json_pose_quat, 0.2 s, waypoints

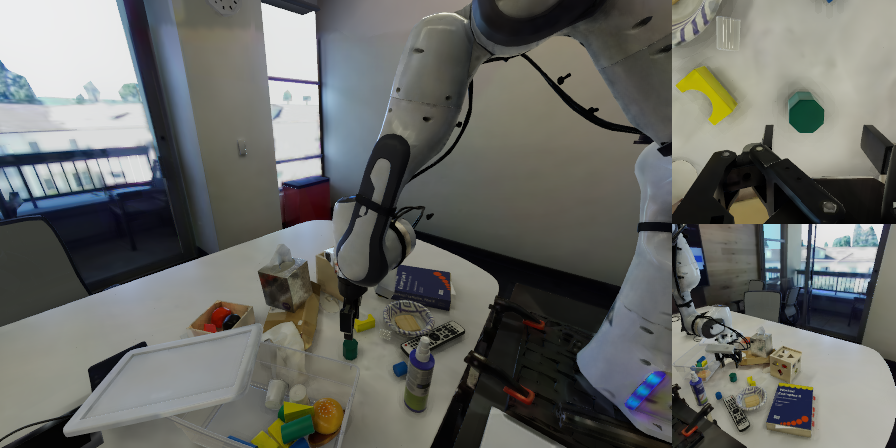R 490 92 101, -1 0 -100, -39 92 0, 74. Camera 171 536 603, 59 -72 -37, -78 -63 -2
{"arm": {"position": [0.490, 0.092, 0.101], "rotation": [0.003, 0.201, -0.980, 0.001], "gripper": 0.074}}

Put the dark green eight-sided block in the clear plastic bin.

{"arm": {"position": [0.495, 0.092, 0.097], "rotation": [0.002, 0.204, -0.979, 0.000]}}
